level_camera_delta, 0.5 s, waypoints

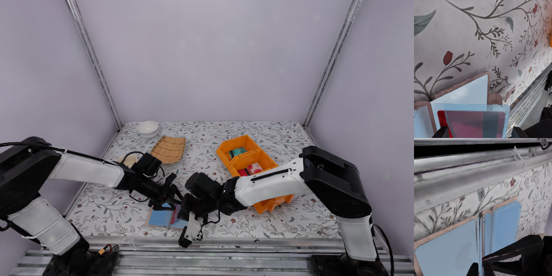R -100 616 314, -69 72 8, -71 -70 8, 3. L -119 622 360, 71 70 -9, 70 -72 -6, 55. Camera 666, -1 64 77, 100 1 0

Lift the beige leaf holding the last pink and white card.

R502495500502498521497 L467476497498498481495
